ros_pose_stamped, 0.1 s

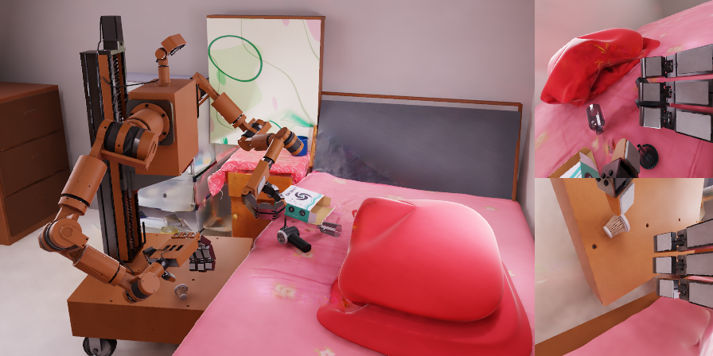R 91 -238 -86, 6 3 -100, -94 -35 -7, 64, tips -134 -48 135, -164 -119 133, -142 -149 130, -119 -175 116. L 437 -18 97, 94 -5 -33, -5 -100 1, 35, tips -136 63 125, -131 103 125, -107 130 125, -83 154 113. Camera 570 -1773 860, -10 93 -34, 99 11 0
right_pose: {position: {x: 0.0909, y: -0.2383, z: -0.0862}, orientation: {x: -0.820, y: 0.571, z: -0.017, w: 0.029}}
right_gripper: {position: 0.0635}
right_thumb: {thumb_x: -0.1337, thumb_y: -0.0477, thumb_z: 0.1355}
right_index: {index_x: -0.1638, index_y: -0.1191, index_z: 0.1329}
right_middle: {middle_x: -0.1417, middle_y: -0.1486, middle_z: 0.1302}
right_ring: {ring_x: -0.1188, ring_y: -0.1749, ring_z: 0.1164}
left_pose: {position: {x: 0.4370, y: -0.0175, z: 0.0971}, orientation: {x: 0.814, y: -0.017, z: 0.580, w: 0.021}}
left_gripper: {position: 0.0354}
left_thumb: {thumb_x: -0.1362, thumb_y: 0.0626, thumb_z: 0.1252}
left_index: {index_x: -0.1305, index_y: 0.1030, index_z: 0.1253}
left_middle: {middle_x: -0.1071, middle_y: 0.1301, middle_z: 0.1247}
left_ring: {ring_x: -0.0825, ring_y: 0.1538, ring_z: 0.1133}

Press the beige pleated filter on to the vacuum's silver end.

right_pose: {position: {x: 0.0898, y: -0.2373, z: -0.0893}, orientation: {x: -0.820, y: 0.571, z: -0.017, w: 0.030}}
right_gripper: {position: 0.0626}
right_thumb: {thumb_x: -0.1337, thumb_y: -0.0480, thumb_z: 0.1352}
right_index: {index_x: -0.1642, index_y: -0.1195, index_z: 0.1330}
right_middle: {middle_x: -0.1415, middle_y: -0.1485, middle_z: 0.1303}
right_ring: {ring_x: -0.1196, ring_y: -0.1756, ring_z: 0.1162}
left_pose: {position: {x: 0.4369, y: -0.0175, z: 0.0969}, orientation: {x: 0.814, y: -0.017, z: 0.580, w: 0.020}}
left_gripper: {position: 0.0349}
left_thumb: {thumb_x: -0.1364, thumb_y: 0.0626, thumb_z: 0.1252}
left_ring: {ring_x: -0.0828, ring_y: 0.1541, ring_z: 0.1133}
